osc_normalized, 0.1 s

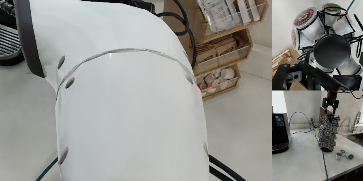R 606 124 341, -2 -1 -100, 4 100 -1, 88. Camera 116 17 898, 57 8 -82, 15 -99 1

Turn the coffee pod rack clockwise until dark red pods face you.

[0.000, -0.001, -0.015, 0.000, 0.000, 0.000, -0.99]
